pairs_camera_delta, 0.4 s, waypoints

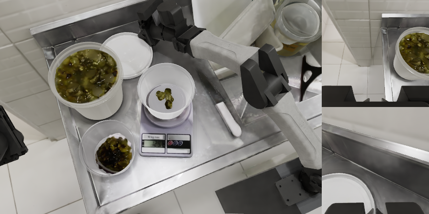R -71 -255 915, -75 -31 58, 57 -74 34, 3. L -306 68 535, -27 -36 90, 93 -34 14, 21. Camera 764, 0 -38 -92

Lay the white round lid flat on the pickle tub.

R: position x=-1 y=-26 z=-37 rotation rx=+3.6 ry=-2.7 rz=+0.5 grip=-3 | L: position x=+0 y=+0 z=+0 rotation rx=+0.0 ry=+0.1 rz=+0.0 grip=-1
